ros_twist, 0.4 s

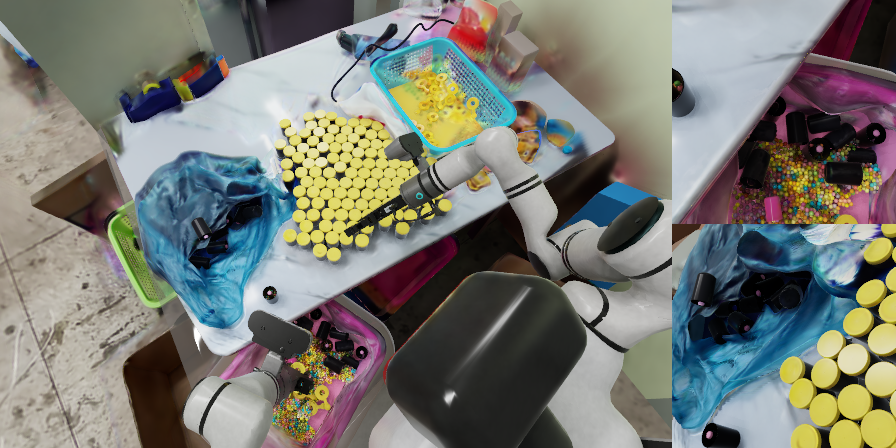R 353 -190 112, 40 58 -72, 12 -81 -58, 64. L 229 105 74, 5 -25 -97, -93 -36 5, 33. Camera 127 98 838, 32 -31 -89, -70 -72 0

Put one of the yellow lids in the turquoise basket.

right_twist: {linear: {x: -0.089, y: 0.199, z: 0.035}, angular: {x: 0.65, y: 0.70, z: 0.06}}
right_gripper: {position: 0.026}
left_twist: {linear: {x: 0.196, y: -0.178, z: 0.026}, angular: {x: -0.48, y: -0.14, z: -0.91}}
left_gripper: {position: 0.022}
